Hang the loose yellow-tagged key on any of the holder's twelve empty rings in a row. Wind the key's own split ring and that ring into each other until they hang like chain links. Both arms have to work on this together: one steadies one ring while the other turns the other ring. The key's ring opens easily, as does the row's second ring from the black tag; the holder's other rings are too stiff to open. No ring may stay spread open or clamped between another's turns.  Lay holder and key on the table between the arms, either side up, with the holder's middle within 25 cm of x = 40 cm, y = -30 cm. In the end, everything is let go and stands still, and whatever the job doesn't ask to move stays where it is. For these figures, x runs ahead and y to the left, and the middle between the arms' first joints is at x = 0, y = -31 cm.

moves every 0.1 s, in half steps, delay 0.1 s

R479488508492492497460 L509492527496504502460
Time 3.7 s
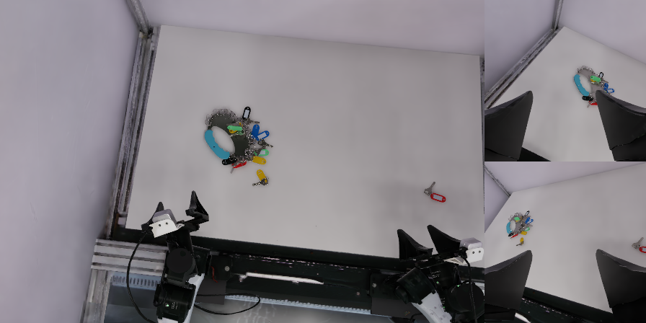C577 R607776275480512597594532515086 L456777295475512596593476527085

R455474517483482494460 L520486554492506505460
R446466520479478494460 L525480570491510507460
R434452521479474496462 L529474583493512509460
R430446519482472500467 L529462585501512508465
R437444517486474503482 L526452576507512507482
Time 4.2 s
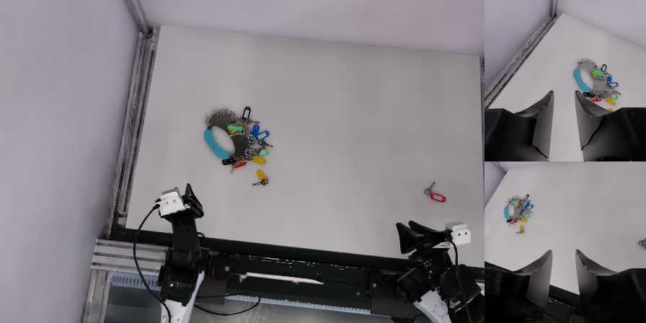C577 R599774279472529592594527520010 L460780306479524595595484526006

R432450521482474504500 L527452582509512507500
R426458526478472504500 L527452586509514507500
R432460523481476506500 L524448578513512505500
R429466530479476506500 L523454582513512505500
R427472530477476508500 L521460584515512505500
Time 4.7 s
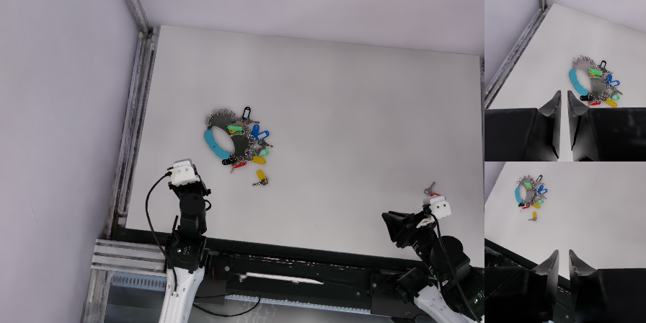C577 R586770286460545580591528530009 L465784320484532593597490520005

R432468527479478510500 L518458579515512505500
R429474534477480510500 L516468581513512505500
R427480534477478510500 L517472583515512505500
R433480531479480510500 L516470577517512504500
R431484533477482512500 L514478577517512504500
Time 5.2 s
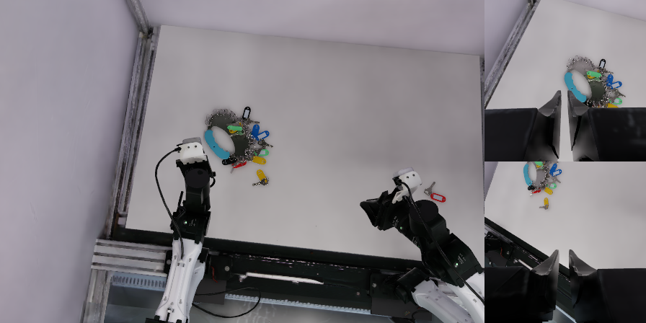C577 R572772294451559564587533536009 L468791333489538592599494514005

R431492535475482513500 L514486575515512505500
R433488533477484514500 L512486573516512502500
R433498537475484515500 L511498571514512503500
R433506537473484515500 L511506567512512503500
R434508539473484515500 L509510563512512503500
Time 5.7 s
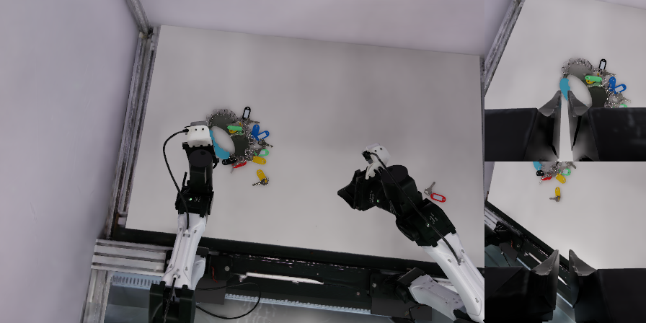C577 R559778302444569546583542538009 L471799344494542591600497508005

R434516539473484515500 L508520559511512505500
R435520535473486515500 L506528556511510505500
R437522535474486517500 L507534552509510505500
R455504527482490516500 L504516538510508503500
R457506529484492518500 L502516536510508503500
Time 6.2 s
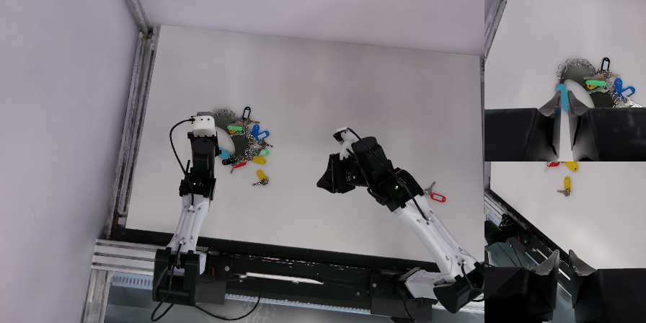C577 R549788308440575527579550536009 L473810351498545589600499503005

R455510529482492518500 L500516536512508503500
R446520538480492518500 L500534540510510503500
R453516533484492516500 L501530532508508501500
R457522531482494518500 L501528530508508501500
R459522528482494520500 L502522534510510501500
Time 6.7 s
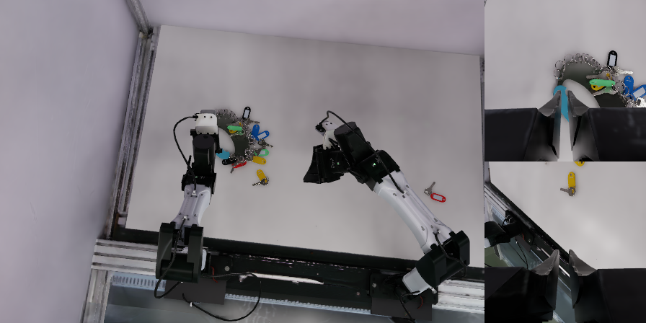C577 R542799313437577512576557531009 L473820354501548588600500499005

R452526537480494522500 L502532538510510503500
R459518534484494518500 L499526530508508503500
R461526528482494518500 L500504522510506503500
R462526526482494518500 L498478520514504501500
R461530528480494520500 L498468518516502500500
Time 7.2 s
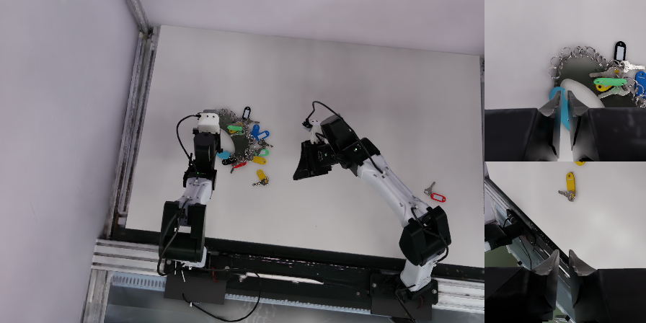C577 R535811317433575498572565525009 L474829357504550587600500495005

R466526526482496518500 L496472517514502501500
R472522521482498518500 L495476515512502501500
R476510519486498518500 L495478513510502501500
R474500521490498517500 L497482510508502501500
R476498521492498517500 L499486506506502501500
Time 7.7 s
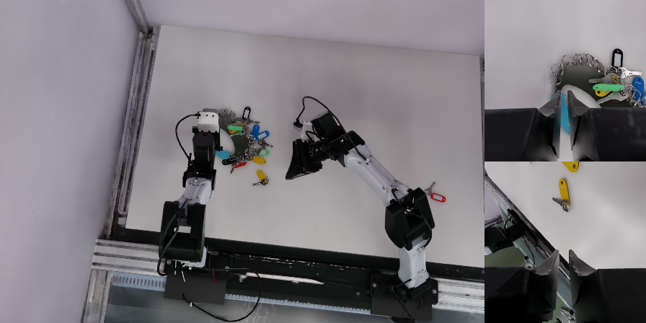C577 R531822320431571488569570519009 L474827359505546589600500495005

R482496516491500515500 L500490504
R483492514491500513500 L500494502
R486488516493500513500
R486486518493500513500
R487488513493500513500
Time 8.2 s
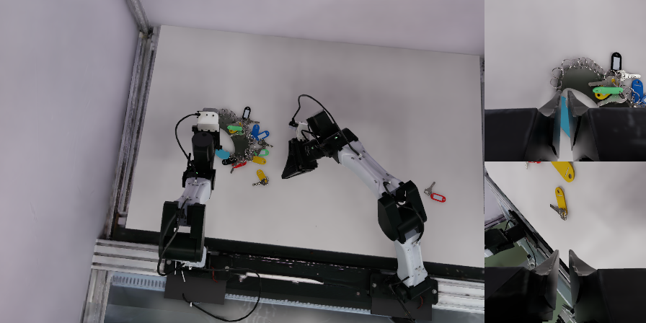C577 R529827321430569484567572517009 L474826359505545589600501494005

R489490513491500513500
R491486511493500511500
R491480511495502511500
R493474511497502510500
R493470509497502510500
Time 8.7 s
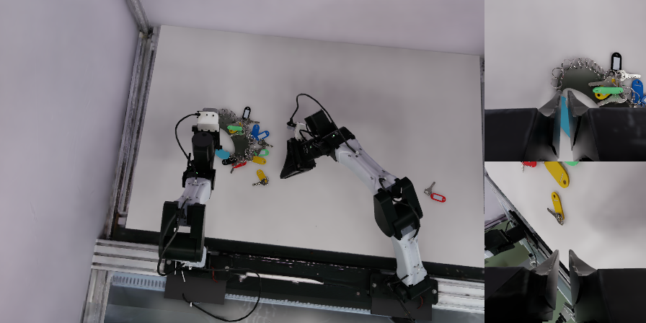C577 R529829321429568482567573515009 L474826359505545589600501494005

R493470509499502510500
R493470509499502510500
R495474509499502508500
R495476509501500506500
R496484504
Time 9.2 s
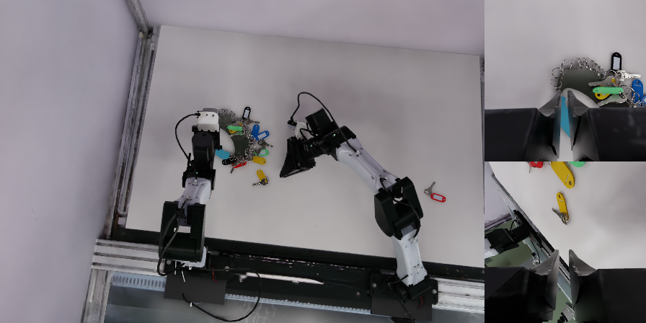C577 R528827322426565482564576513009 L474826359505545589600501494005

R500492500
R503500494
R503504494
R503504494
R504502496
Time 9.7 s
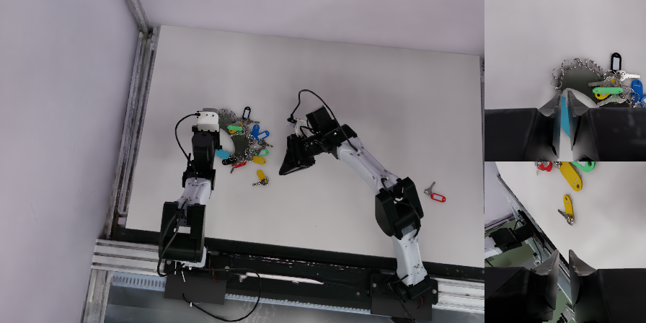C577 R527825323426565483563576514009 L474826359505544590600501494005

R502502496
R502502498
hold
hold
hold
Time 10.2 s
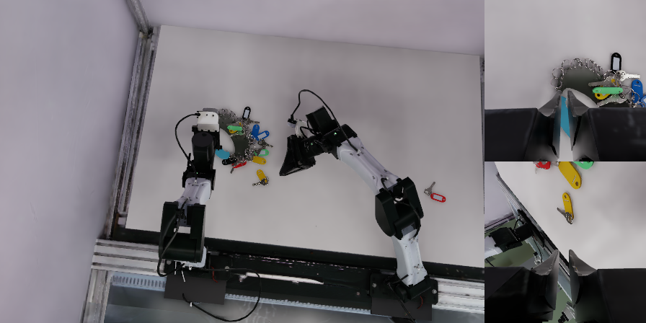C577 R528826322426565482563576513009 L474826359505544590600501494005

hold
R492514499502506500500 L501508506501496506500
R483524496502510500500 L501516512501494512500
R475536495500516500500 L502524518504492516500
R470534497502520500500 L500532524504492522500
R462522502508520501500 L503530526504494522500
R460512506510518503500 L501520528508494521500
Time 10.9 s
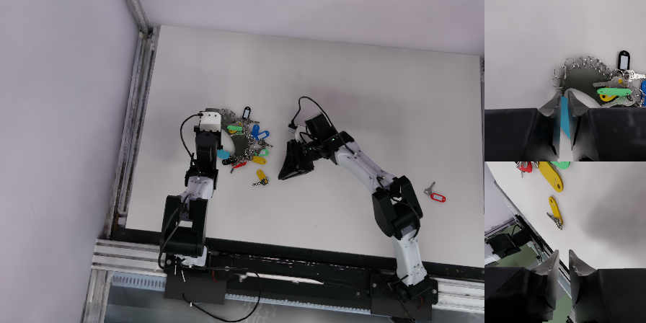C577 R526834320426565484566575505009 L473831360499546589600508497005

R465502512512516503500 L501506530510494519500
R474488517513514505500 L501496528511494513500
R478488516512512503500 L503494528509496511500
R479490512510512503500 L503494530511496511500
R479492508510512501500 L505498530509496511500
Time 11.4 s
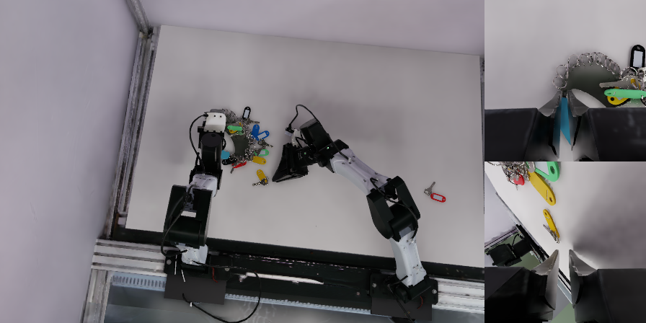C577 R523838320425565489565576502009 L472833361494544589599515499005

R478494504510512501500 L507500531509496511500
R478494502508510501500 L507496531509496511500
R481488506510508501500 L507488531511498509500
R484488506508506501500 L507486529511498507500
R488488505508506501500 L507486527509500505500
